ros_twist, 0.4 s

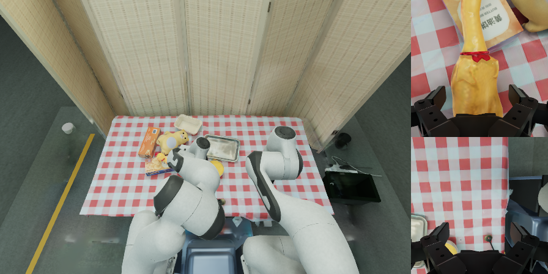R 320 -247 296, -3 -2 -100, -100 -1 3, 85. L 455 147 70, 7 32 -94, 97 -24 -1, 85. Camera -83 10 1198, 56 2 -83, 4 -100 0

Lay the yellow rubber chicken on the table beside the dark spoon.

right_twist: {linear: {x: 0.000, y: 0.000, z: 0.000}, angular: {x: 0.00, y: 0.00, z: 0.00}}
right_gripper: {position: 0.085}
left_twist: {linear: {x: 0.003, y: 0.009, z: -0.026}, angular: {x: 0.00, y: 0.00, z: 0.00}}
left_gripper: {position: 0.085}
